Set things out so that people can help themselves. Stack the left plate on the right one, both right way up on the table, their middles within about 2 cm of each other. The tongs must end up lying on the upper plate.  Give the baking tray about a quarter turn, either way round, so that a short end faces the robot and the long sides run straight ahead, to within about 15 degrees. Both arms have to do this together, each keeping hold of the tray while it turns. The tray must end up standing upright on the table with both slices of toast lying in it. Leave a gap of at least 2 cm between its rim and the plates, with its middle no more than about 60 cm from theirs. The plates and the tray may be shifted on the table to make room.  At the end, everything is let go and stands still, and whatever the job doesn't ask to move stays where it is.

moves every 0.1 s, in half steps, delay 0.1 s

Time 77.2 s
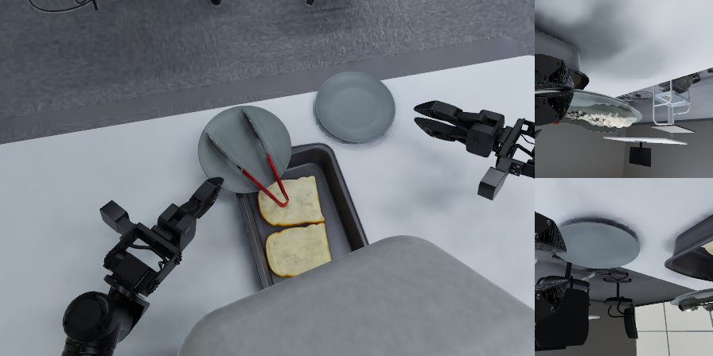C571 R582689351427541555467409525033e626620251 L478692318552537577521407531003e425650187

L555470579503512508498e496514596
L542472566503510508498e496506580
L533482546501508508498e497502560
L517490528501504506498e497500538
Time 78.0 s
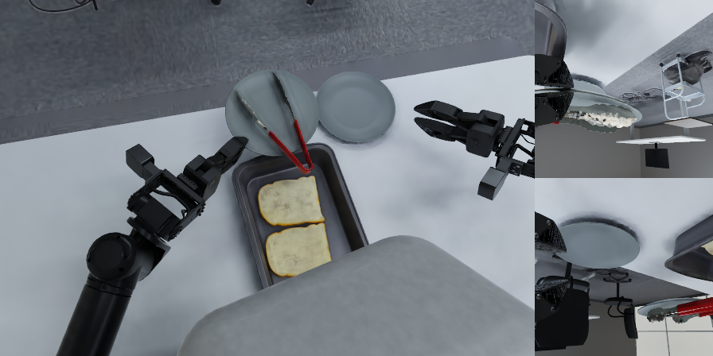C571 R582689351427541555467409525033e626620251 L488686333555539573529408527003e424652206

L496504502
L498504502
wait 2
L507504505498502500498e501500508
L528512516497504496498e511504527
L563518532495506489498e524506553
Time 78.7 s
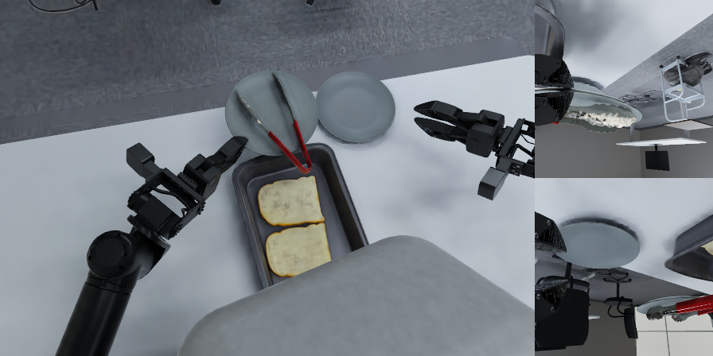C571 R582689351427541555467409525033e626620251 L489687334556540573529409528003e425652208

L595522544493510487498e537506579
L621522553492514487498e546500600
L634520555491518491498e555490613
L639516553495520495498e558478620
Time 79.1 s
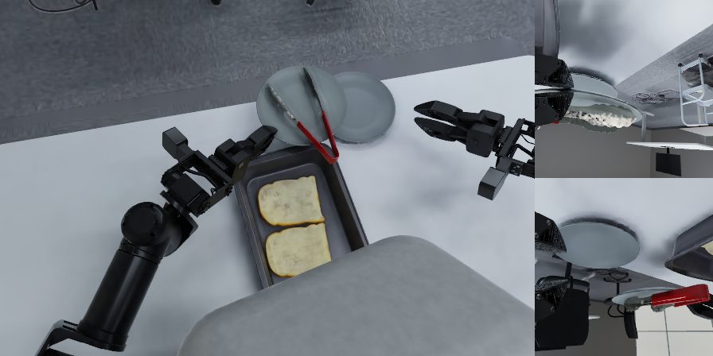C571 R582689351427541555467409525033e626620251 L507692343564540566524408532003e432652223

L631512550496520502498e558464620
L613510548497520508498e557454614
L589504547501516512498e552448601
L563500542503512512498e545450582
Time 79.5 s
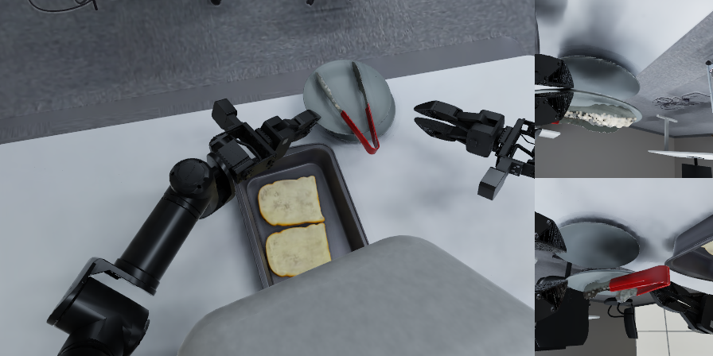C571 R582689351427541555467409525033e626620251 L533695354571544555531410531003e444645247

L540500533503510512498e535458559
L522500521501506508498e524472535
L511496509e510488515
L506498501
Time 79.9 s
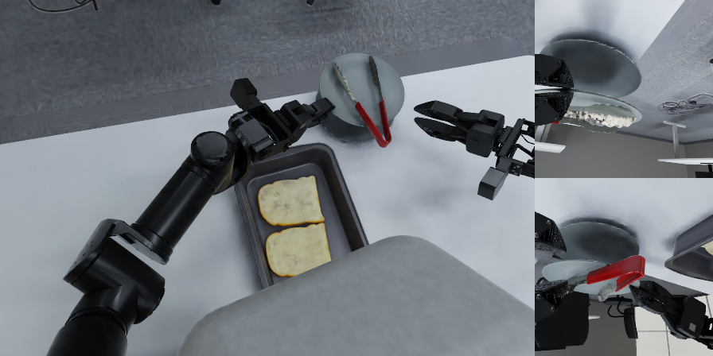C571 R582689351427541555467409525033e626620251 L538695358571547552538412528003e449639256

hold
hold
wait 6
R494508503498500504500
R489516507497500506500
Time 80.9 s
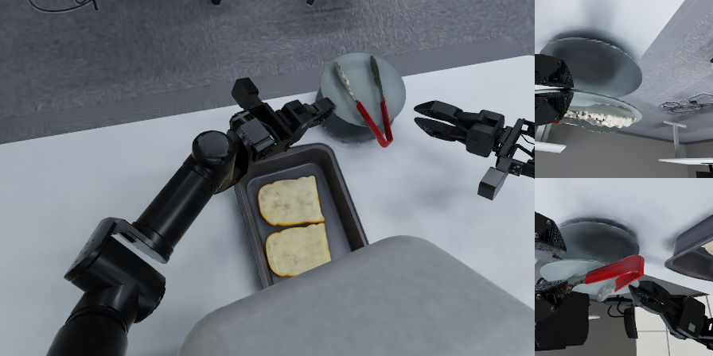C571 R581690351427541554467409525033e626620251 L539695358571547552538412528003e449638256

R491512509
R493510509498500504493
R493510509496500503493
R491512509498500504494
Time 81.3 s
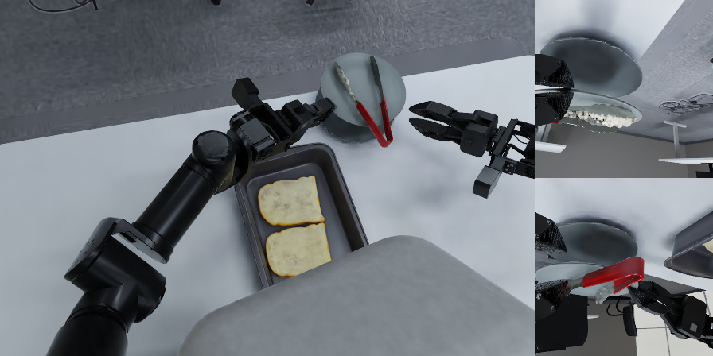C571 R579693353425540553471408527029e622622256 L539695358571547552538412528003e449638256

R493508509500500502494
R491508509
R491506509498500502500
R491506507
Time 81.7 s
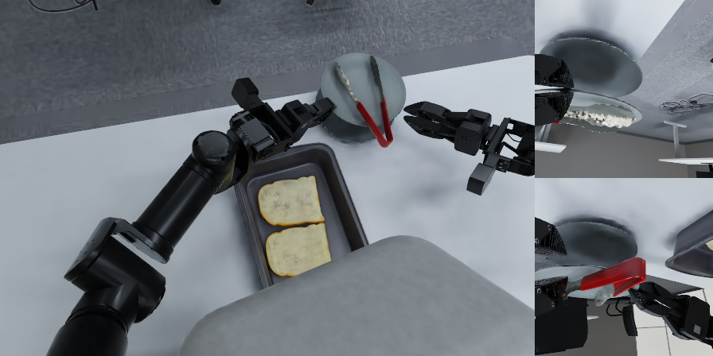C571 R578694354425539553472408528024e619623259 L539695358571547552538412528003e449638256

R493504507
R493504505
R493504505
R493504505
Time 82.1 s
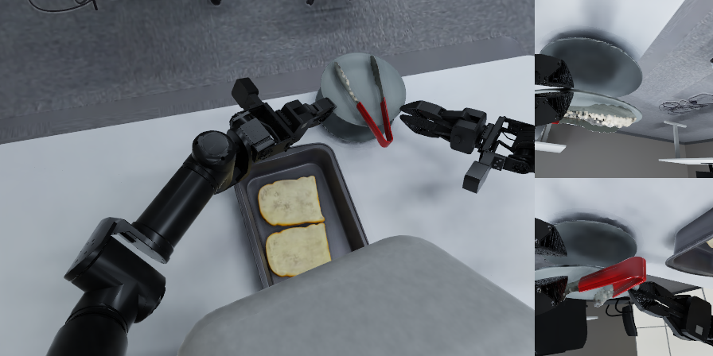C571 R576695355424539553472408528023e617623261 L539695358571547552538412528003e449638256

R495504505
R496506503
R495504505500502500494
R495504505500502500494
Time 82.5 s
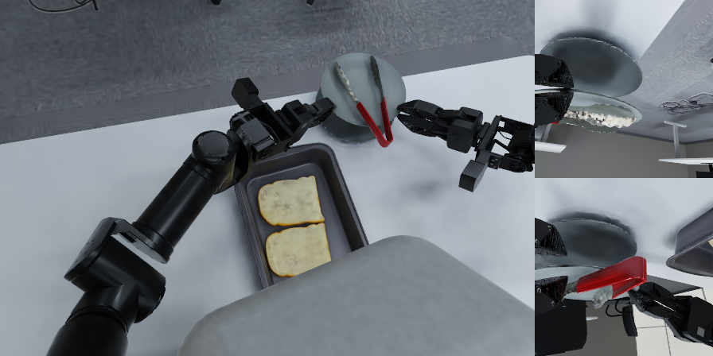C571 R575696356425539553472408528023e616623262 L539695358571547552538412528003e449638256

R494504503500500500495
R491504505
R493502505
R493502505
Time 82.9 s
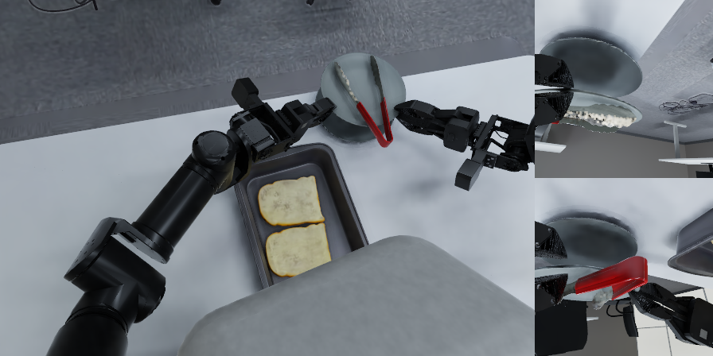C571 R573696357425539553472408528018e615624263 L539695358571547552538412528003e449638256

R498502504
R500502502500500500482
R502502500500500500482
R500502500500500500488
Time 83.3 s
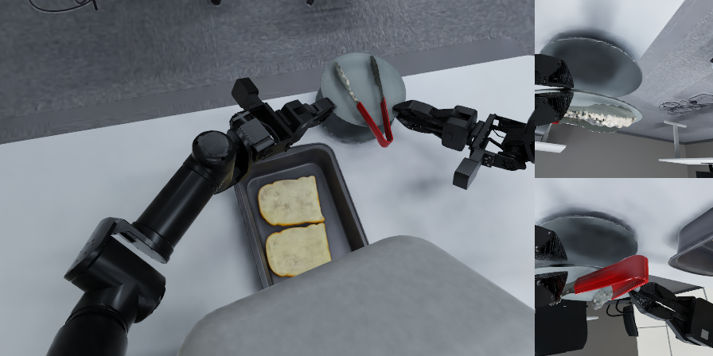C571 R573697358425539553472408528003e614624263 L539695358571547552538412528003e449638256

hold
hold
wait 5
L500500500500500500516
L500500500500500500516
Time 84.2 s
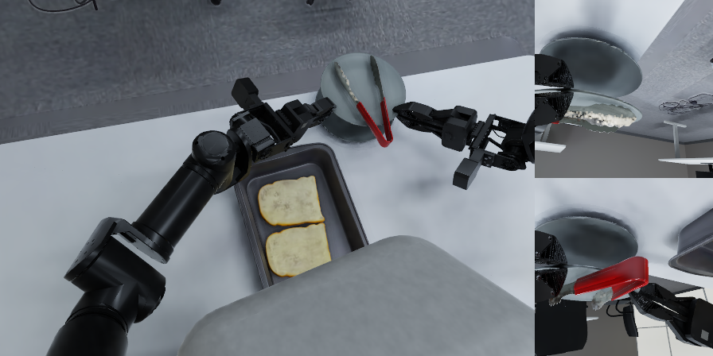C571 R573697358425539553472408528003e614624263 L539695358571547552538412528004e449638256

L500500500500500500514
L498502500500500500506
hold
hold
